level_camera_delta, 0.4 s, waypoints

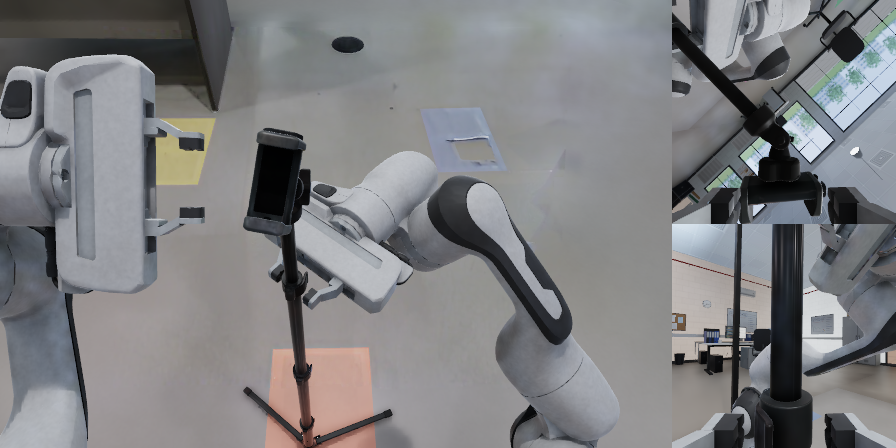R -47 463 281, -64 -2 -77, -77 -2 64, 44. L -126 267 270, 100 2 0, 1 -68 73, 50. Camera 1288, 1 77 63, 100 -1 0

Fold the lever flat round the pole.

R501497501499496498502 L500500500500501500501
